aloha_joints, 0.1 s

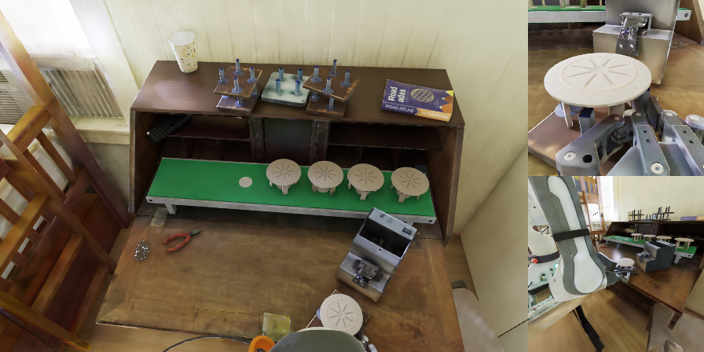R joints -97 34 5 -145 105 104 2, 222 -414 19, 93 -31 -20, -32 -95 -2, 13. Camera -18 -202 947, 64 -1 -77, -6 -100 -4
[-1.698, 0.592, 0.091, -2.537, 1.838, 1.810, 0.039, 0.15]

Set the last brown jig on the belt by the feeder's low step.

[-1.686, 0.599, 0.071, -2.475, 1.707, 1.812, 0.105, 0.28]
